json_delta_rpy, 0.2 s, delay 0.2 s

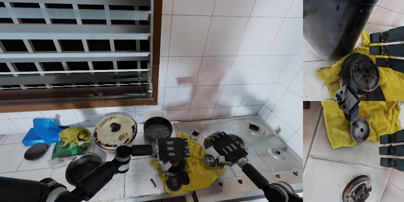R 502 -362 64, 6 -9 -99, -97 24 -8, 89, tips -112 -50 140, -141 -151 138, -115 -171 137, -90 -190 129. L 480 -114 85, 40 19 -90, 69 -71 16, 59, tips -108 56 138, -130 139 135, -93 143 136, -69 161 129. Base. Camera 39 2 823, 79 0 -61, 1 -100 1

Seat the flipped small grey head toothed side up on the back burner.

{"right": {"grip": 0.77}, "left": {"position": {"x": 0.2, "y": 0.4, "z": -0.1}, "rotation": {"roll": 0.1, "pitch": -0.1, "yaw": 0.0}, "grip": 0.50}}
